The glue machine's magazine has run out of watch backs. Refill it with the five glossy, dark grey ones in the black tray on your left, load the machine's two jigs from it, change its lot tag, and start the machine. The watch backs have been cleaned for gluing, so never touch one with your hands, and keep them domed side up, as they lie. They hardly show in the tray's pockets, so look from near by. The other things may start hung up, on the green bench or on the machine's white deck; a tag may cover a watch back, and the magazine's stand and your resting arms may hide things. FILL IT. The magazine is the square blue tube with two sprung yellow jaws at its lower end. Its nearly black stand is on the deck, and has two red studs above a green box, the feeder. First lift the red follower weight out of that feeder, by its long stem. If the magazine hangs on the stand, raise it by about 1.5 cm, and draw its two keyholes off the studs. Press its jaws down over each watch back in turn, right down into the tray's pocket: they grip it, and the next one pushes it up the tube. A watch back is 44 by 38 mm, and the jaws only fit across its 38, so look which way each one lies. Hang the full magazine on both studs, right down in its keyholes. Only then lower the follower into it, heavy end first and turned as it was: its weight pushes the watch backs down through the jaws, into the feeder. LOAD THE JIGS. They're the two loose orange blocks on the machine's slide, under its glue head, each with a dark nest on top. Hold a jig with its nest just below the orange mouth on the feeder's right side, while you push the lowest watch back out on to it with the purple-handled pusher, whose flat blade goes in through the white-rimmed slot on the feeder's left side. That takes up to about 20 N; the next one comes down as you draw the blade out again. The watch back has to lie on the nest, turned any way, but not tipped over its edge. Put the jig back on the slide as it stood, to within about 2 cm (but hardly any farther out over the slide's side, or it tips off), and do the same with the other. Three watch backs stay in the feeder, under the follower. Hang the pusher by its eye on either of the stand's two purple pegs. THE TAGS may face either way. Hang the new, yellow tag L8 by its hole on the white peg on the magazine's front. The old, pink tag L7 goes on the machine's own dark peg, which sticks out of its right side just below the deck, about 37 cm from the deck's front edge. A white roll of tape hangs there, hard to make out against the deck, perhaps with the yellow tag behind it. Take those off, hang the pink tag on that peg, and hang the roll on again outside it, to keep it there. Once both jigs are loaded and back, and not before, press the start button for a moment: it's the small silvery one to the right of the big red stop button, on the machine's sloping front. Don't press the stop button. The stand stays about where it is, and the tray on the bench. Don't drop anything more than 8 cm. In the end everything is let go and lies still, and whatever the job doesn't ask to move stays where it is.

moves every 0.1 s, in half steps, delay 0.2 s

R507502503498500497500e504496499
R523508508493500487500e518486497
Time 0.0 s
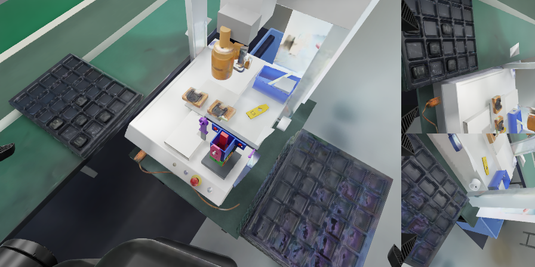C564 R611624251488557581599500514095e574628150 L374628314556558559573499432095e379632216

R547516518488500477500e537470496
R564522528480500465500e555456498
R575526540476496456500e568442503
R577528553473490445500e576430510
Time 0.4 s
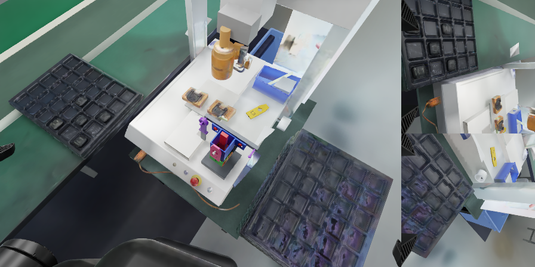C564 R616626253494561579599491514095e577626149 L374628314556558559573499432095e379632216

R578534565471486439500e580422519
R564536580472478434500e582418532
R545542591473470431500e579418545
R516550599474460433500e575420560
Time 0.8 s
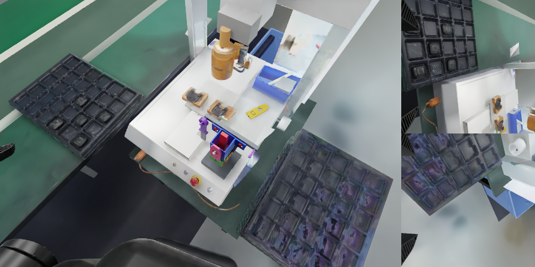C564 R635630266522571567584451525095e595610153 L374628314556558559573499432095e379632216

R488560604476452436500e567426570
R462570601477448440500e559434579
R437580591480444448500e548446584
R420586577483442456500e535456580
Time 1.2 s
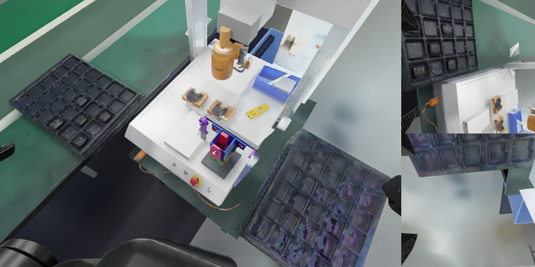C564 R638638288538566565539425553095e609595165 L374628314556558559573499432095e379632216

R415588553484446464500e526468575
R417580535486454473500e518478563
R435566519490464483500e512486548
R460542509495478489500e505494528
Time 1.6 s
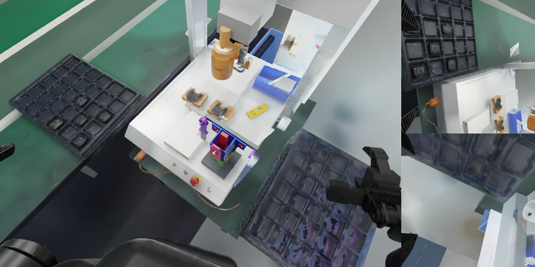C564 R622653303530562573491426567095e617586180 L374628314556558559573499432095e379632216

R488518501497492495500e503498510
R497502502
hold
hold
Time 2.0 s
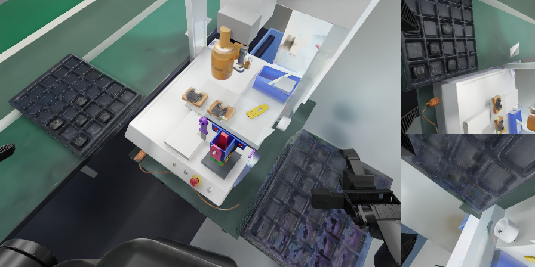C564 R615660305524563574477430567095e618585186 L374628314556558559573499432095e379632216

hold
R501498509502498496500e502498506
R500494527505490489500e503496522
R493490552508476477500e505490541
R483486576513462466500e505486563
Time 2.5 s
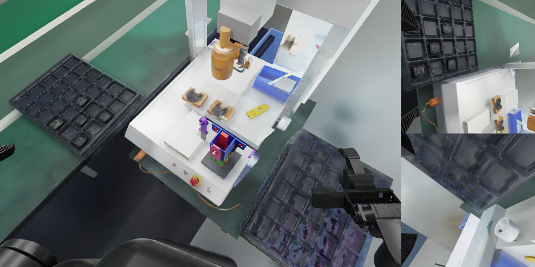C564 R615660307524562575474430566095e618584188 L374628314556558559573499432095e379632216

R467488592514450458500e504480581
R452494598511440450500e498478597
R434504596509430444500e491474607
R420516587506422439500e481472614
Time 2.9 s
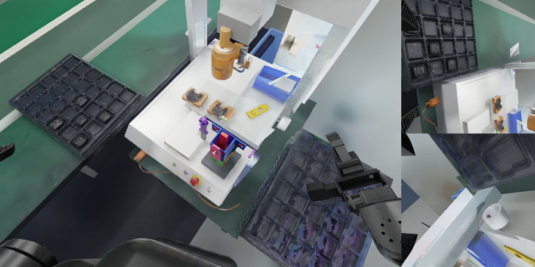C564 R609656323513549586438436546095e619581202 L374628314556558559573499432095e379632216

R413534572501416436500e469470618
R418546554495414435500e458470616
R437558535490416434500e449470610
R460560523484420433500e441472603
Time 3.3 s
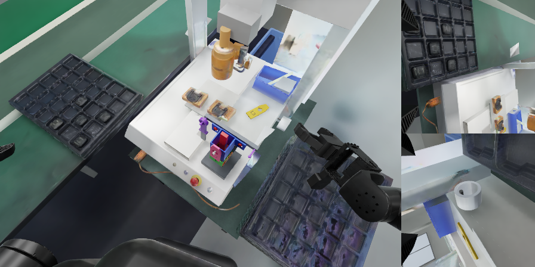C564 R591660340481547586404471494095e614575225 L374628314556558559573499432095e379632216

R486556515482428434500e437476591
R509540516483438438500e437478580
R525530514484450443500e439482566
R532514517487462450500e447484550
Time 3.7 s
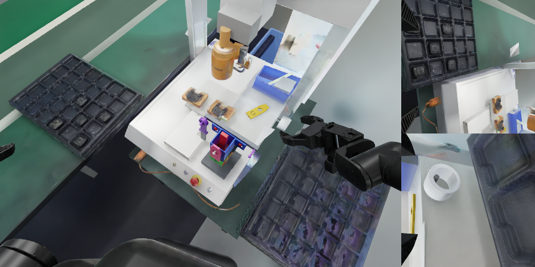C564 R582672345464569563419510442095e602570245 L374628314556558559573499432095e379632216

R528504512488472462500e461490535
R520500508492484479500e477494519
R509498506499496491500e490498507
R504502499
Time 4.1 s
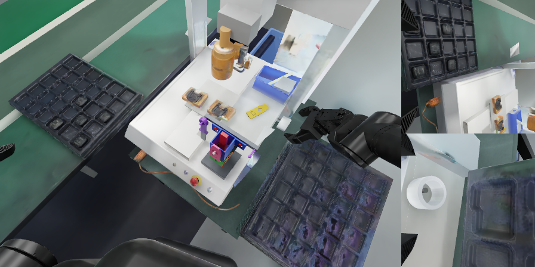C564 R586675347474584547443526422095e593567254 L374628314556558559573499432095e379632216

hold
hold
hold
R495510503498498501481
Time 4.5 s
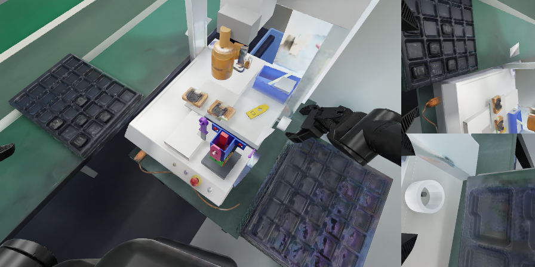C564 R587675348476585547444527422095e592567255 L374628314556558559573499432095e379632216

R494520509498500501481
R491528511500500500483
R491530511500500500491
R494518509
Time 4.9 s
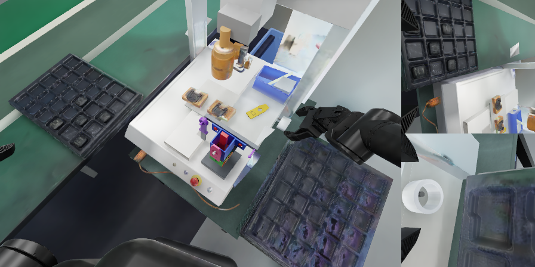C564 R587677349475585546444526421080e591569256 L374628314556558559573499432095e379632216

R494518509500500500495
R493522510500500500495
R491524509498500501495
R493518507
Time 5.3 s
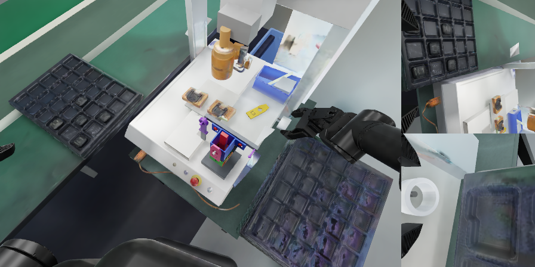C564 R586681351476585546445527421073e589573258 L374628314556558559573499432095e379632216

R495510506501500502470
R497506502500500500471
R500502500500500500477
R500500500500500500491
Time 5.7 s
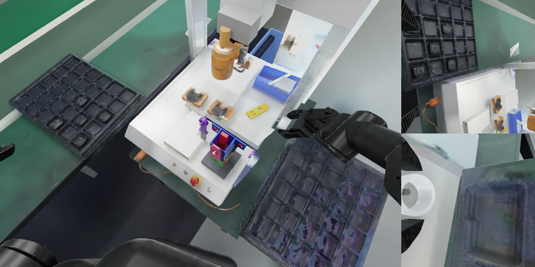C564 R584684352475585546445526421058e588577260 L374628314556558559573499432095e379632216

R500500500500502500491
R500500500500502500491
R505490497
R511480492
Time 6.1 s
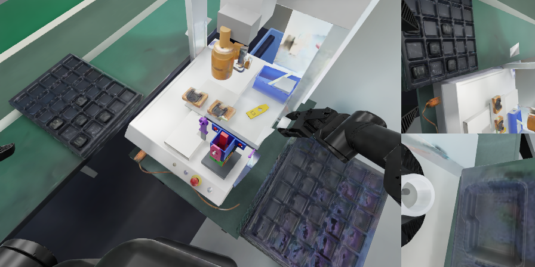C564 R584684352475585546444526421051e588577260 L374628314556558559573499432095e379632216

R517474490
R515478490
R513486491
R511494492
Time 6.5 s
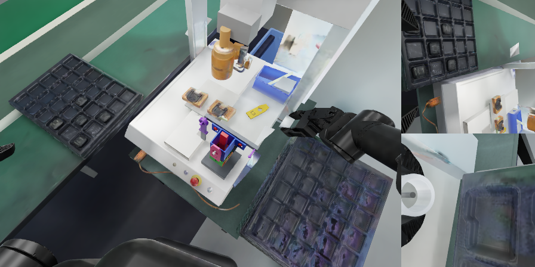C564 R586680351475585546444527422051e589574258 L374628314556558559573499432095e379632216

R510498490
R510500490
R511500492
R510500493
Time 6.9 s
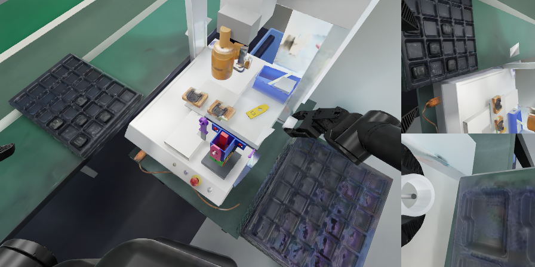C564 R588679350475585546444526421051e591572257 L374628314556558559573499432095e379632216

R507498493
R505498494
R507498495
R507500495
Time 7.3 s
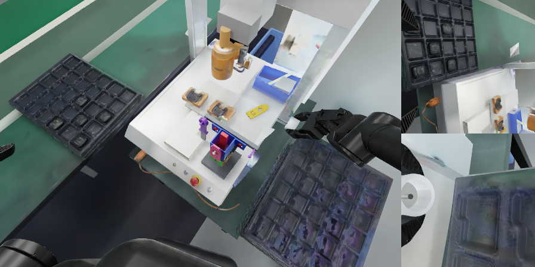C564 R590679348475585546444526421051e592572256 L374628314556558559573499432095e379632216

R507500495
R504500495
R504498495
R507498495
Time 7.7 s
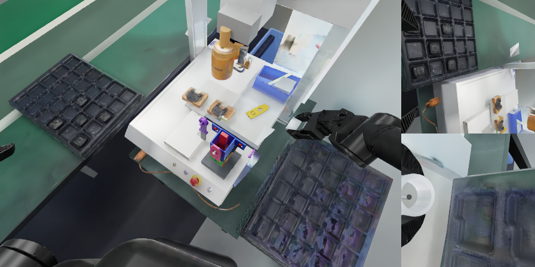C564 R591679348475585546444526421051e592571256 L374628314556558559573499432095e379632216

R507500495
R507500495
R507500495
R507498495
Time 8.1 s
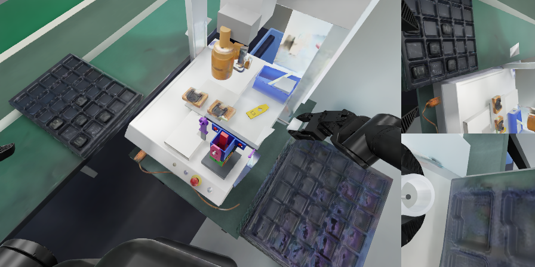C564 R592678347475585546444526421051e593571255 L374628314556558559573499432095e379632216

R505500494
R502500496
hold
hold
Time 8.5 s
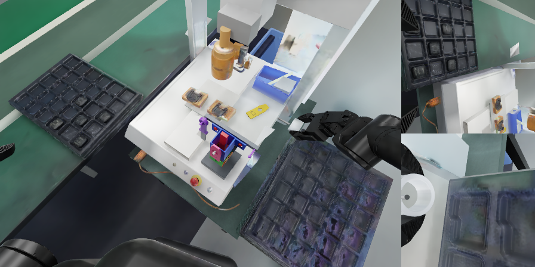C564 R593678346475585546444526421051e594571254 L374628314556558559573499432095e379632216

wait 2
R504486499503504500490e505488494
R510458497510514503490e515462477
R511434495513520505490e523442464
R503444490509516506490e520452466
R497472495505508504490e508478484
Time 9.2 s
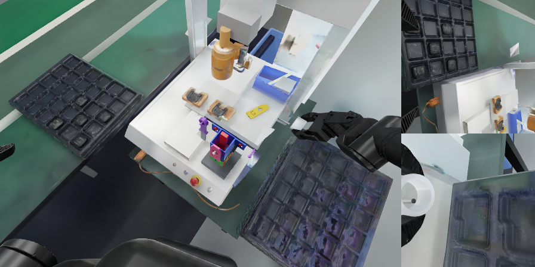C564 R594673346477583551439529426051e595567252 L374628314556558559573499432095e379632216

R497494500
hold
hold
hold
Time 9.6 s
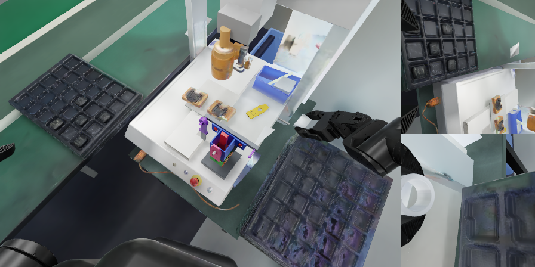C564 R594668345479581555435530431051e597561249 L374628314556558559573499432095e379632216

R440492509498496501490e480486514
R317484508492486499490e437454543
R222480482485476493490e397430559
R264488455486474490490e407438545
R394498462491486494490e457472516
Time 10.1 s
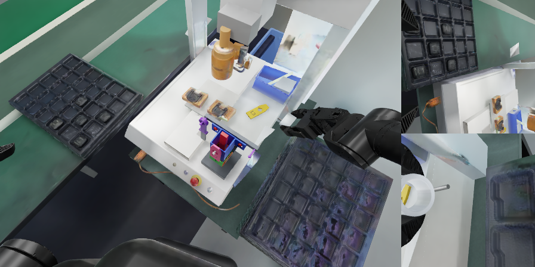C564 R573666346478583551438529427051e591557253 L374628314556558559573499432095e379632216

R483502490
R501498502
hold
hold
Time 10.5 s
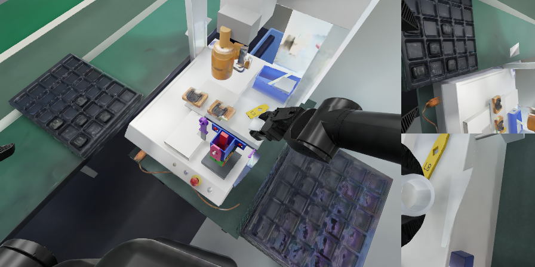C564 R551666340477586545446527420051e581550258 L374628314556558559573499432095e379632216

hold
R500512500
R500524500
R500532500
R501522502
R503514500
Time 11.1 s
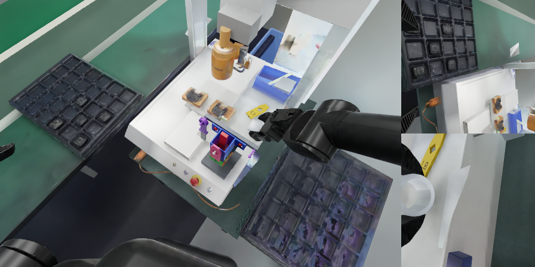C564 R551668341476586545445526421051e581552258 L374628314556558559573499432095e379632216

R501508502e512514499
R500506500500500500521e510512497
R500502500501500502521
R500502500500500500518
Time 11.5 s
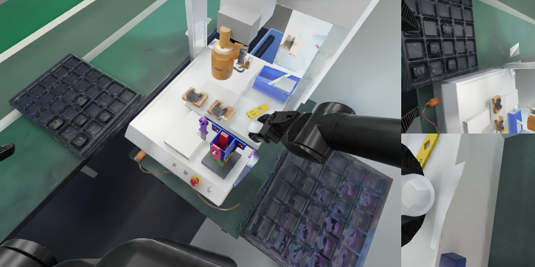C564 R551671341477586545446526420052e582554259 L374628314556558559573499432095e379632216

R502502499500500500508
hold
hold
hold
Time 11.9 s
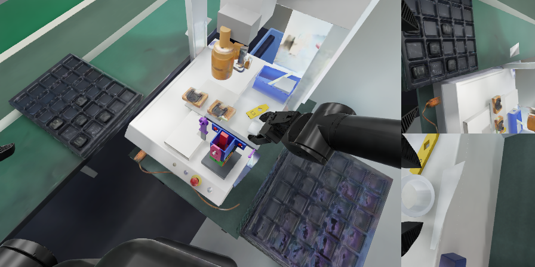C564 R551671341476586545445526421071e582555258 L374628314556558559573499432095e379632216

hold
R504492495
R507480490
R509472489
R506470488
R507472485
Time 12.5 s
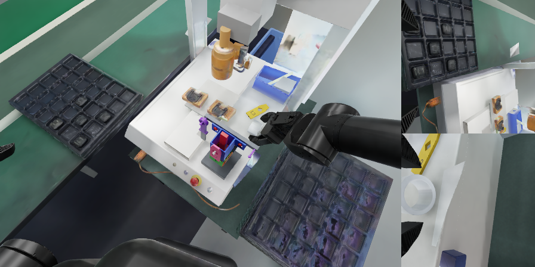C564 R552669340476586545445526421071e583554257 L374628314556558559573499432095e379632216

R507472485
R508472487
R505478489
R504488495
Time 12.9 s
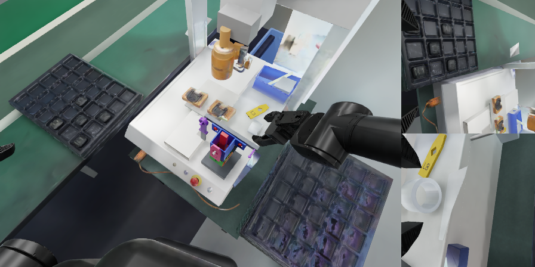C564 R553663337476586545445526421071e585549254 L374628314556558559573499432095e379632216

R500496497
hold
hold
hold
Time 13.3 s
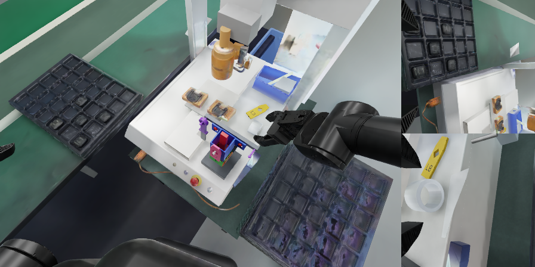C564 R554661336476586545445526421071e586547252 L374628314556558559573499432095e379632216

R496492501501502502500e500494497
R485472506507508507500e506488488
R471446511516518516500e516480474
R459418512522526524500e524472461
R455396510523534528500e526466450
R458380503525540531500e529466440
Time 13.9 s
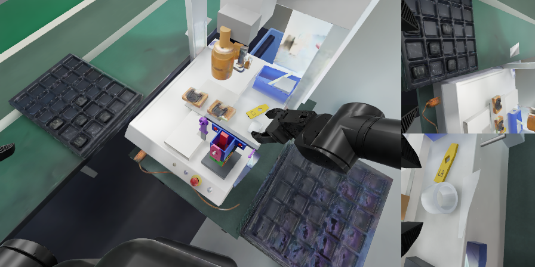C564 R551654337475580554436528429071e588544248 L374628314556558559573499432095e379632216

R464372491523544533500e531466434
R473378473518546532500e532470428
R481384460515544528500e531476426
R488400445510542525500e529482427
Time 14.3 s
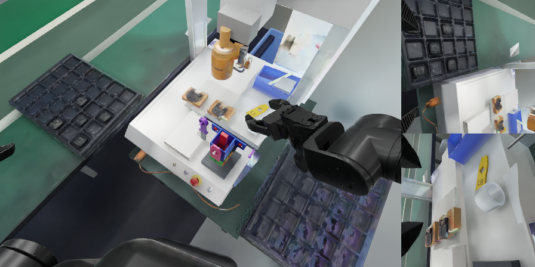C564 R545631337479565573412520457071e594538236 L374628314556558559573499432095e379632216

R495418435505540521500e526488433
R498438432503534518500e521492440
R499456437501528512500e516496450
R500472448499520508500e512500462
